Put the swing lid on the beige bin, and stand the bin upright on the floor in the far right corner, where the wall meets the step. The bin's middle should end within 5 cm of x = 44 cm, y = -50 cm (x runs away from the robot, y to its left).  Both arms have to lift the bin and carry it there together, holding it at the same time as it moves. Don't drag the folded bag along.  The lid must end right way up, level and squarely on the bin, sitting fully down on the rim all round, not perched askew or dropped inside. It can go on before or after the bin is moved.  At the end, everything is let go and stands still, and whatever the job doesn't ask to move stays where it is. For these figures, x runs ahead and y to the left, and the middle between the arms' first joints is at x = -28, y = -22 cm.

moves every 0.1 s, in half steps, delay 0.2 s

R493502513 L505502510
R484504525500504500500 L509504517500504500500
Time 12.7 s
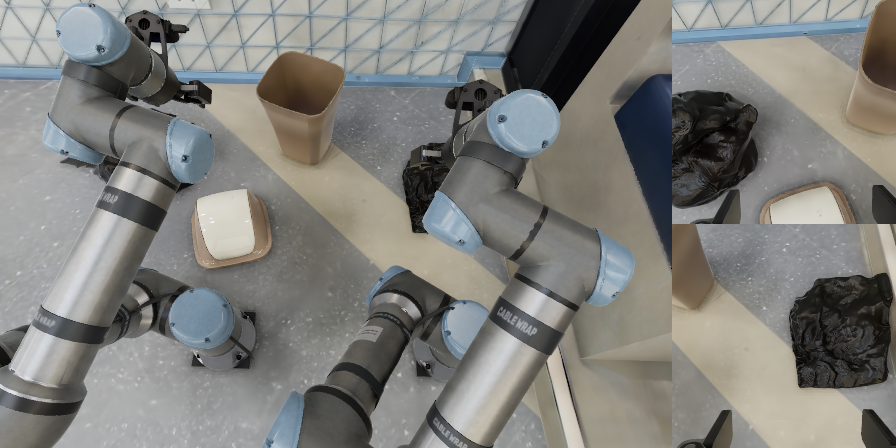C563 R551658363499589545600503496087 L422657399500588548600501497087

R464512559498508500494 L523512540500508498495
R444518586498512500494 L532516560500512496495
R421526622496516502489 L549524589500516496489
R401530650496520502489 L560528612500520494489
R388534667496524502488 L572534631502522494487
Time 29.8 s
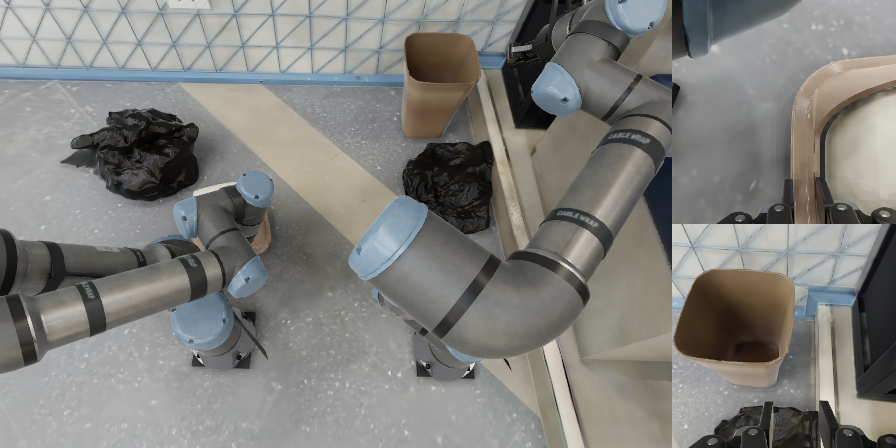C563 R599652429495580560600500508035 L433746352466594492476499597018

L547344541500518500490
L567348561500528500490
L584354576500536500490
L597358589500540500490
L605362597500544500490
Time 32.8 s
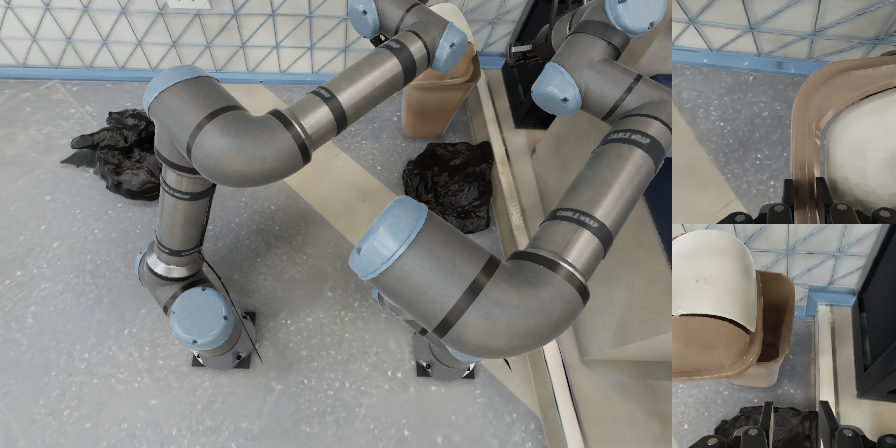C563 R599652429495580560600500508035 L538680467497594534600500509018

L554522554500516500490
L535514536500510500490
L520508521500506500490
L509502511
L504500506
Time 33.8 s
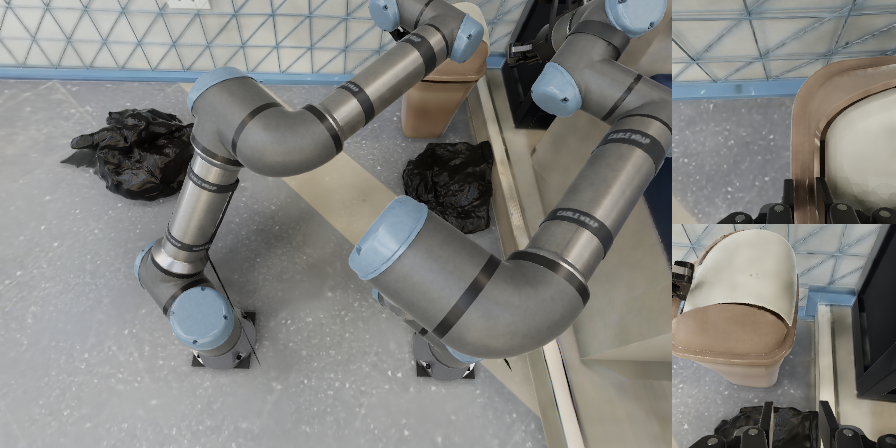C563 R599652429495580560600500508035 L548683477501594534600500498019

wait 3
L500504498
L502506498
L502512498
L502516498
L502520498
L502522498
L502522498
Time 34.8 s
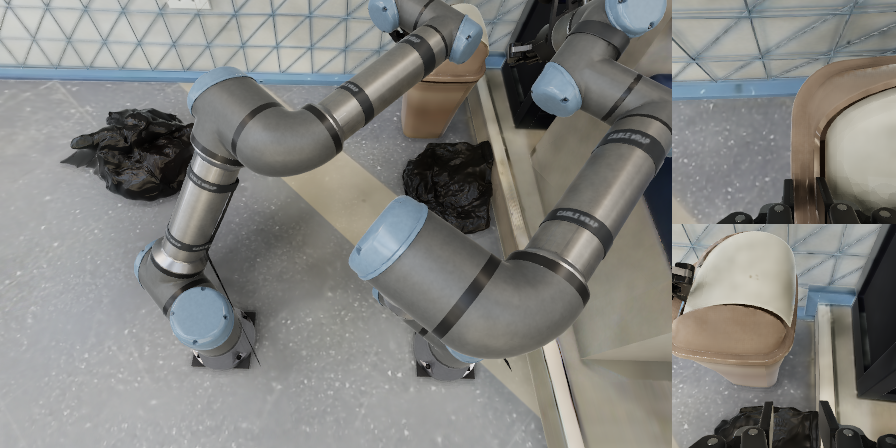C563 R599652429495580560600500508035 L548685477501594534600500498019

L502520498
L502516498
L502512498
L502508498
hold
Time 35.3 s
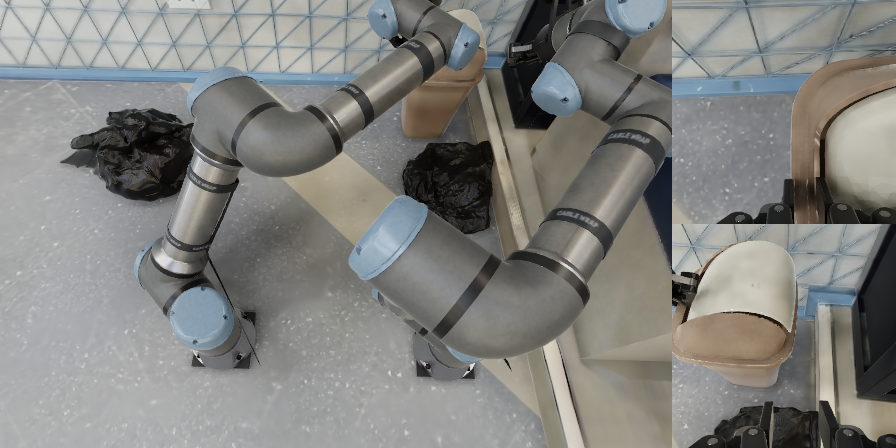C563 R599652429495580560600500508035 L548689477501594533600500498019

hold
hold
hold
hold
hold
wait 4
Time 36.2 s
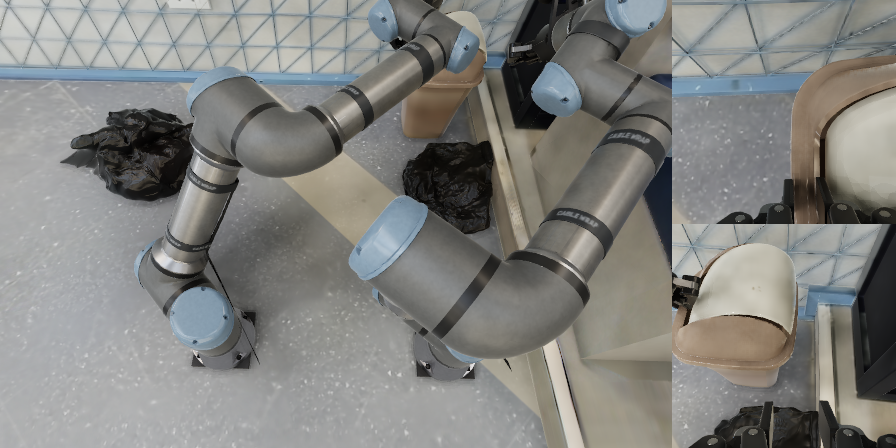C563 R599652429495580560600500508035 L548689476501594534600500498019

L500498500500498500514
L500500500500498500510
L500496500500498500510
L500492500500500500510
L500484500500500500508
L500478500
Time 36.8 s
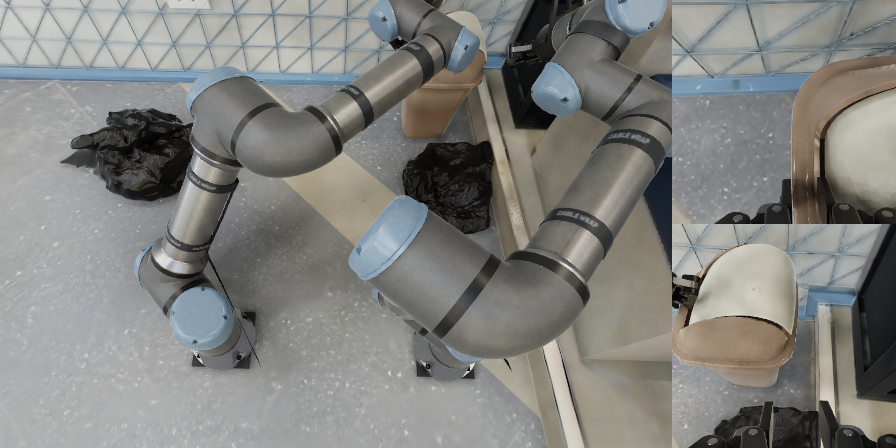C563 R599652429495580560600500508035 L548689476501594534600500499030

L498460498
L496444496
L485426483
L474412472
L454404447
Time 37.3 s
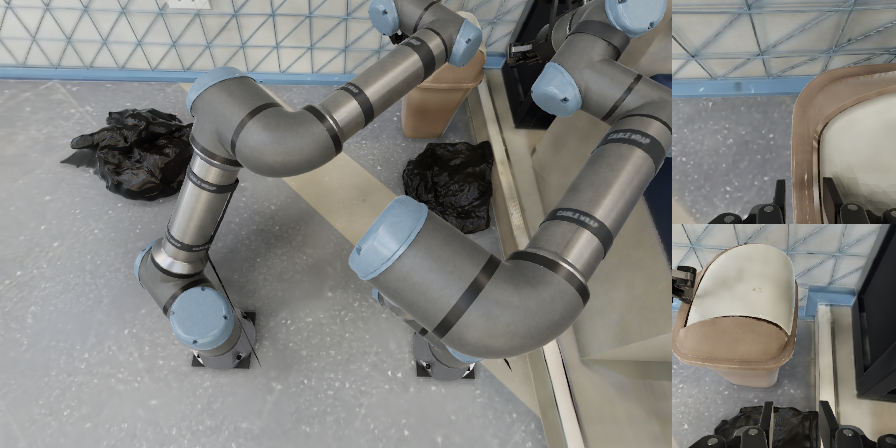C563 R599652429495580560600500508035 L548684476501594534600500499029

L437400428
L421400409
L410402396
L410410396
L413418400
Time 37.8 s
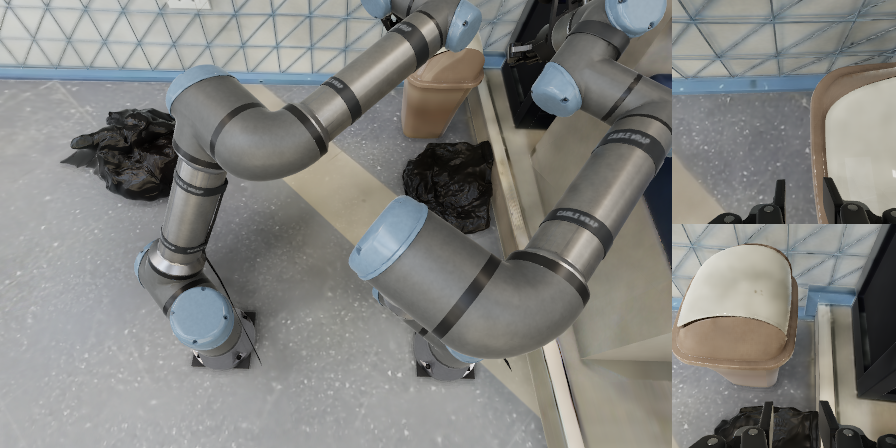C563 R599652429495580560600500508035 L540668467501594534600499499029

L430436419
L443452436
L463470457
L478484474
L487492487
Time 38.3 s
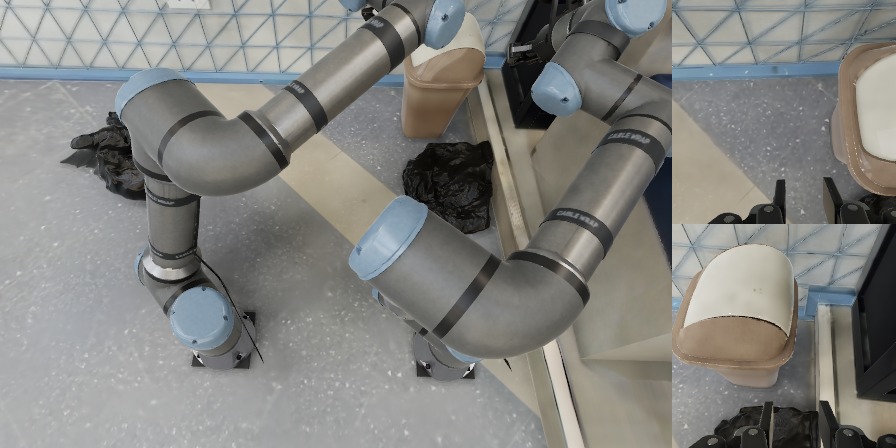C563 R599652429495580560600500508035 L530658455501594534600499499029

L493498492
hold
hold
hold
L502502504
